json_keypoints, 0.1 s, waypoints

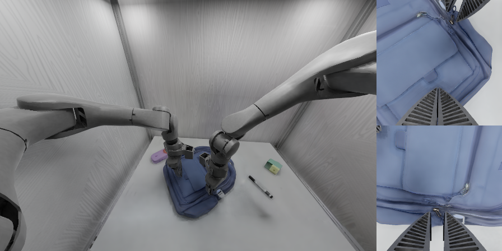R 318 -96 85, 0 0 -100, 58 -82 0, 24. L 389 71 106, -11 -12 -99, -98 17 9, 0. Base. Camera 46 26 675, 83 0 -55, -1 -100 0
{"right": {"points": [318.4, -96.2, 204.8, 305.7, -78.6, 84.7, 331.1, -114.3, 84.8]}, "left": {"points": [402.0, 85.3, 224.9, 379.5, 73.2, 107.3, 399.1, 69.8, 105.5]}, "base": [0.0, 0.0, 0.000]}

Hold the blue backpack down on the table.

{"right": {"points": [315.7, -96.2, 198.8, 303.3, -78.1, 78.7, 329.5, -114.7, 78.9]}, "left": {"points": [403.7, 83.0, 219.0, 381.5, 71.2, 101.2, 401.1, 67.8, 99.6]}, "base": [-0.7, -0.5, 0.000]}
